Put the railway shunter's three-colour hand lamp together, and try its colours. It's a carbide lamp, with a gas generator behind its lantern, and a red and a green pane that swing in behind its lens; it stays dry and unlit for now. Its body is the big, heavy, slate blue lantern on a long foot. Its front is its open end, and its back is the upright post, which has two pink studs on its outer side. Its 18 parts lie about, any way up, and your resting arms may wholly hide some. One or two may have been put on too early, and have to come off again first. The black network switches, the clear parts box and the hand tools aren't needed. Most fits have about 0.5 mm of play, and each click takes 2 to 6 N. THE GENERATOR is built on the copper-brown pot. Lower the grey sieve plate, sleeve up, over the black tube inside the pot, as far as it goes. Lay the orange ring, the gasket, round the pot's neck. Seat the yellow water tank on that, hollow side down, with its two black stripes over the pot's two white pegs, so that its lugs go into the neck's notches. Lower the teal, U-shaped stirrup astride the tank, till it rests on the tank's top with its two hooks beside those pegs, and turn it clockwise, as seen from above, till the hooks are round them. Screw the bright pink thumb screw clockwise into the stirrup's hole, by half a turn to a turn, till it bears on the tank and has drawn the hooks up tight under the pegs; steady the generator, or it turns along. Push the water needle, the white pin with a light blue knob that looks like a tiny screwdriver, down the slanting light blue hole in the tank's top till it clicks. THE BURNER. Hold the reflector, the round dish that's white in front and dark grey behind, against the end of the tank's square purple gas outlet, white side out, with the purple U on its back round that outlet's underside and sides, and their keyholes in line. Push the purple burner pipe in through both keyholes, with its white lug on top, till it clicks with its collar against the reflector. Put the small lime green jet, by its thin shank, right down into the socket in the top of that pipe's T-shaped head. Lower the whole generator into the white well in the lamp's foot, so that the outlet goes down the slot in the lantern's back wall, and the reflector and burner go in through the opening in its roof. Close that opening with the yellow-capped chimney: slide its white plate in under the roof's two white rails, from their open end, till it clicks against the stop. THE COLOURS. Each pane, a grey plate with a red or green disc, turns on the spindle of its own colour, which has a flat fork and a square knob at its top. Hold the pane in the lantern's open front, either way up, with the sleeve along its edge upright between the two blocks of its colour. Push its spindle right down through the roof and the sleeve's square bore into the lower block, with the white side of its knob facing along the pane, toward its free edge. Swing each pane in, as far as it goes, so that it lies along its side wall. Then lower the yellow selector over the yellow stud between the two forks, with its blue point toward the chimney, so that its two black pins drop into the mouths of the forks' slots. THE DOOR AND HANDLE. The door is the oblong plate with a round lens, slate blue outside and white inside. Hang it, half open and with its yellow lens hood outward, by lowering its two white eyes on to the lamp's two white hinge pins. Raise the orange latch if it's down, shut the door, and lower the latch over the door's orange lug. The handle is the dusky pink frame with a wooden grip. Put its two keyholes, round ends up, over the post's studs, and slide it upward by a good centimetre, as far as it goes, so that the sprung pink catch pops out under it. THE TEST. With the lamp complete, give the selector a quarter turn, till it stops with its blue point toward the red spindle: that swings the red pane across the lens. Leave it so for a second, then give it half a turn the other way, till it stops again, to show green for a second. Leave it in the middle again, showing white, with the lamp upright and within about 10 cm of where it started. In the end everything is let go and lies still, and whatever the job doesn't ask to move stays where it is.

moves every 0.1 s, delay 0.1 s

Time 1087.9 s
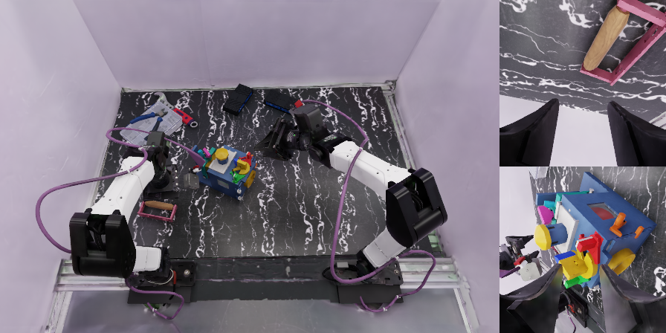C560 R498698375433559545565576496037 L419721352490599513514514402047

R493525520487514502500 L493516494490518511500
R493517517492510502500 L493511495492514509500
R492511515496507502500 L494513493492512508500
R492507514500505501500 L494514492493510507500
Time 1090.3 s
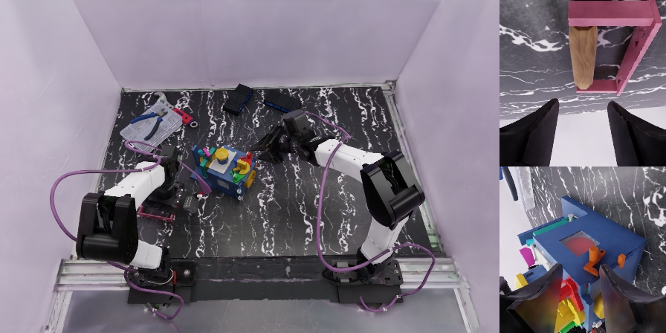C560 R494713384440566545559574468037 L415733349476597502480497402047

R499498500
R499498501
R499498501
R498504502
R497509503
R496513503
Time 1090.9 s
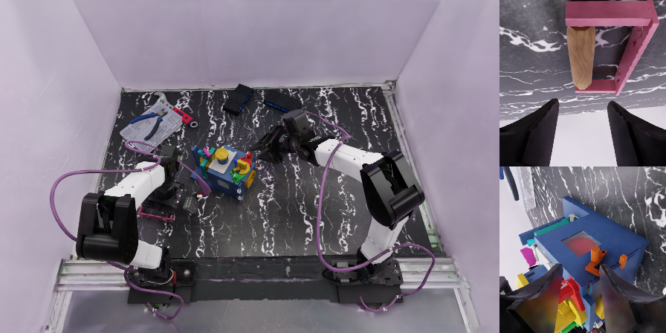C560 R494713384440566546559575469037 L415733349476597501480496402047

R497511502
R497508501
R498507502
R498509502
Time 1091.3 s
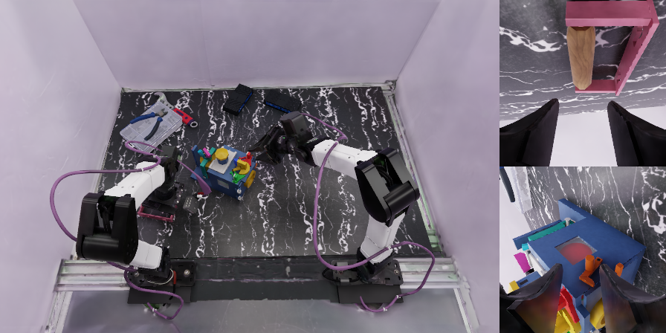C560 R493715385440566545559575469037 L415733349476597501480496402047

R498511502
R498512501
R499509500
R500506500
